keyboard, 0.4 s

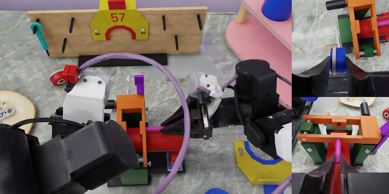R 38 542 248, -99 16 -5, -5 -3 100, 9. L -102 469 179, 6 69 72, 99 5 -13, 28. Camera 706, -1 86 51, 100 1 0

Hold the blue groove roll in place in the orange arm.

R> x9 L> d42 r18 w26 i5 q4 l4 x12
